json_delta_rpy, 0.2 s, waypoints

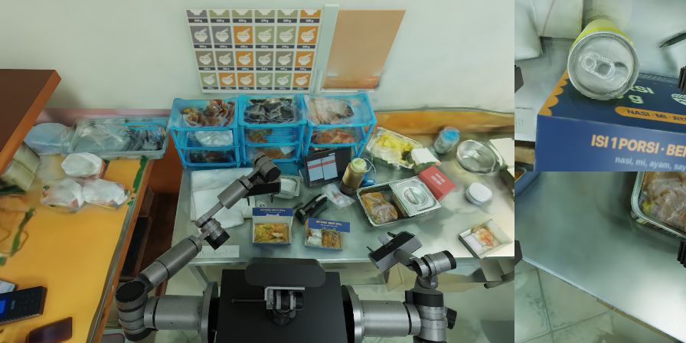R 310 -406 170, 56 -1 -83, 48 -81 33, 92. L 481 61 160, -1 -1 -100, 16 -99 1, 92. Camera -116 42 1284, 56 3 -83, 3 -100 -1

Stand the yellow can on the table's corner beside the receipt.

{"right": {"position": {"x": 1.5, "y": 1.0, "z": 1.5}, "rotation": {"roll": 0.0, "pitch": 0.1, "yaw": 0.0}}, "left": {"position": {"x": 0.1, "y": -0.3, "z": -10.5}, "rotation": {"roll": 0.1, "pitch": -0.1, "yaw": 0.0}}}
